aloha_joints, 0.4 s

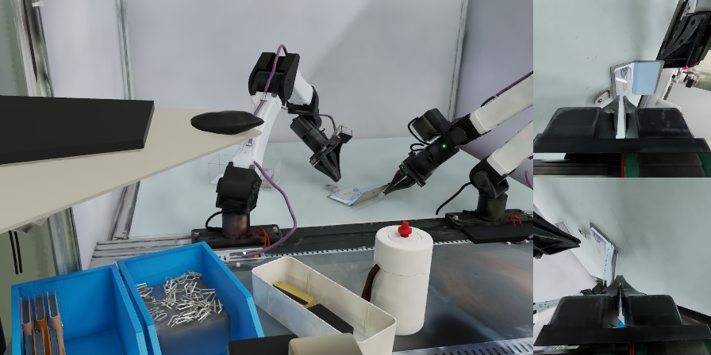R joints 38 53 12 -6 -9 82, 154 -110 42, 44 53 -73, -48 -55 -69, 0. L joints -32 132 99 -62 49 23, 267 -2 47, -44 -62 -65, -60 -33 73, 5. Camera -1033 393 534, 93 -14 -35, -15 -99 0
[-0.559, 2.308, 1.732, -1.074, 0.859, 0.395, 0.06, 0.671, 0.919, 0.203, -0.111, -0.149, 1.434, 0.00]

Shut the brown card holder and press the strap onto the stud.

[-0.457, 2.265, 1.655, -0.954, 0.914, 0.374, 0.29, 0.611, 1.122, 0.405, -0.119, -0.244, 1.329, 0.00]
